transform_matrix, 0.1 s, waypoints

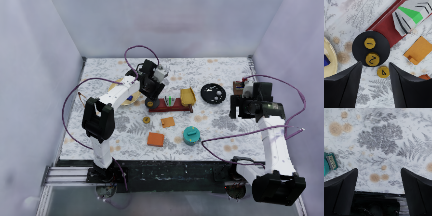R 237 -318 192, 56 4 -82, 4 -100 -2, 72. L 381 88 125, 34 -30 -89, -65 -76 1, 45. Camera -174 26 968, 50 1 -87, -1 -100 -2
right matrix: 0.825 0.039 0.564 0.237 0.019 -0.999 0.042 -0.318 0.565 -0.024 -0.825 0.192; gripper: 0.072
left matrix: 0.675 -0.654 0.341 0.381 -0.581 -0.756 -0.302 0.088 0.455 0.006 -0.890 0.125; gripper: 0.045

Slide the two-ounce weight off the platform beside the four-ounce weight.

right matrix: 0.815 -0.021 0.579 0.243 -0.021 -1.000 -0.008 -0.324 0.579 -0.005 -0.816 0.192; gripper: 0.071
left matrix: 0.706 -0.651 0.280 0.376 -0.603 -0.759 -0.245 0.102 0.372 0.004 -0.928 0.104; gripper: 0.046
